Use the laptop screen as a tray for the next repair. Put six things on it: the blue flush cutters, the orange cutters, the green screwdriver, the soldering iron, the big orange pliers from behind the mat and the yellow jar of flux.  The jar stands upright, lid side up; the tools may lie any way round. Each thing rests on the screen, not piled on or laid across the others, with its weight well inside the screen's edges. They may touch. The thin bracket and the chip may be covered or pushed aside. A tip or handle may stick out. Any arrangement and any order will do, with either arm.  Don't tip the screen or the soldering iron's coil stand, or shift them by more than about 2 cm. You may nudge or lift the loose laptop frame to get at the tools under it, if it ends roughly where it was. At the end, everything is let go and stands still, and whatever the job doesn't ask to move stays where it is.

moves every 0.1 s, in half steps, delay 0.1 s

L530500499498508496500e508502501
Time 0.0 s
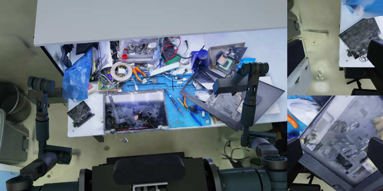C569 R601795363500600500600500510080e617779301 L392793348499600503600501508080e394779285

R498502496 L603500491497532486500e524504504
R498502496 L677496471494554475500e544506506
L701486446492564471500e552506506
L676480434494560473500e550504504
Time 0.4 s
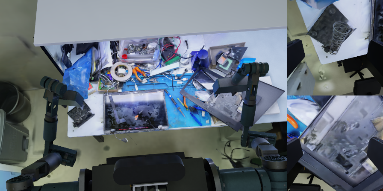C569 R601795363500600500600500510080e617779301 L419793344513599497597487481080e399779286

L610484451495540484500e532502503
L540494481498516496500e510500503
hold
hold
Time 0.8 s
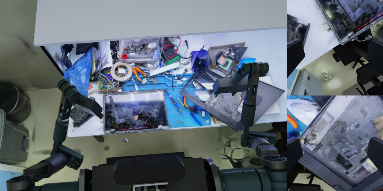C569 R601795363500600500600500510080e617779301 L440790335522597490588476458080e406780286

hold
hold
L502504504500504500500e500500502
L509510511500510502500e503496508
L516518519499516508500e509490517
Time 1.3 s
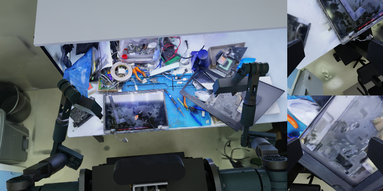C569 R601795363500600500600500510080e617779301 L439791336520597489587477456080e407779287

L524528530499522512500e514486523
L529536537499530514500e518482530
L529542541497536518500e521476534
L526544544498542522500e527472538
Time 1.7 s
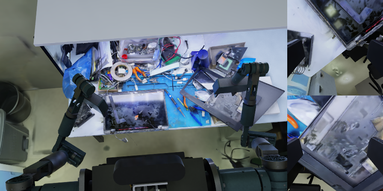C569 R601795363500600500600500510080e617779301 L445799344506599484577485438080e410775293

L522546546498546526500e529468541
L514548549498546530500e529464541
L502546552497548534500e531462541
L492538553495550536500e531460539
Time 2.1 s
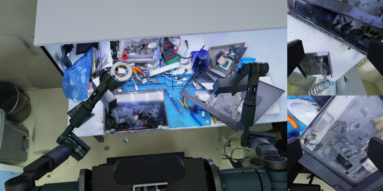C569 R601795363500600500600500510080e617779301 L448809355479597485551498414080e416768301

L482528553495548536500e531460535
L473518554495546538500e528462530
L467512553495542538500e528462528
L463500553495538536500e524464524
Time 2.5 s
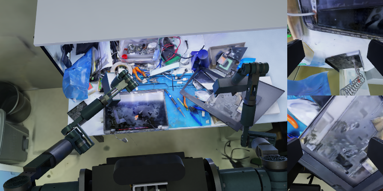C569 R601795363500600500600500510080e617779301 L443814367449586495517504401080e423760308

L462494549493532532500e522468520
L469490540494524526500e519474516
L476488528496516520500e513480511
L484492519497510512500e507488507
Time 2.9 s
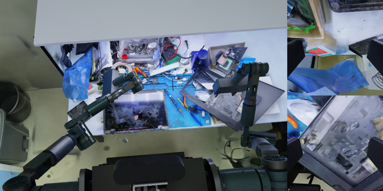C569 R601795363500600500600500510080e617779301 L436813375433574503497501400080e426755311

L493498507500504504500e504494502
hold
hold
hold
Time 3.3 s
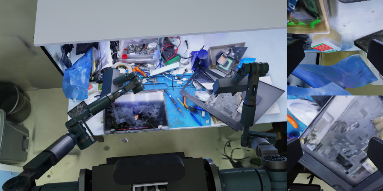C569 R601795363500600500600500510080e617779301 L436812376431573504494500400080e427754312

hold
L496502506502494496493
L491506509503488490493
L491504509505488488500
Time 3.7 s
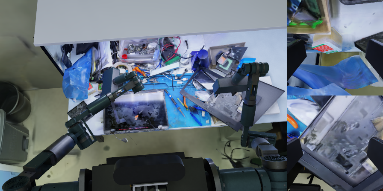C569 R601795363500600500600500510080e617779301 L436813377433574503497501400075e427754312

L491502507505488490500
L491504507503490492500
L491504509503492492500
L493502507505492492500
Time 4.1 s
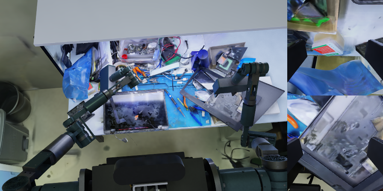C569 R601795363500600500600500510080e617779301 L434814379438579500505504400074e425753313

L494502505504492494500
L494504505502492494500
L494502505502494494500
L496500504
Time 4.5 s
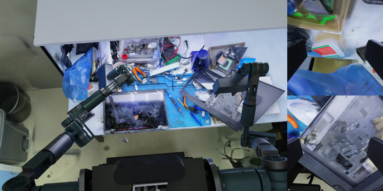C569 R601795363500600500600500510080e617779301 L433814380442582498512506401074e423753314

L496502504500496498500e489490509
L498502504502494496500e487488511
L496498506502496496500
L496502504502496496500
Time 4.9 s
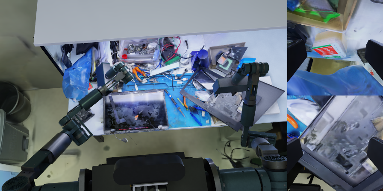C569 R601795363500600500600500510080e617779301 L432815380445583497515507401074e421752315

L496502504
L496502504500496498500
L496500504500496496500
L496500504502496496500
